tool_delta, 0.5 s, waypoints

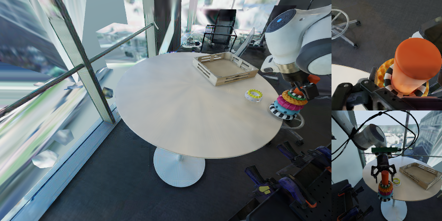R 562 336 430, 71 71 -2, -2 0 -100, 88. Camera 461, 0 72 69, 100 -1 0

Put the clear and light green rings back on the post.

R468490447502500499500
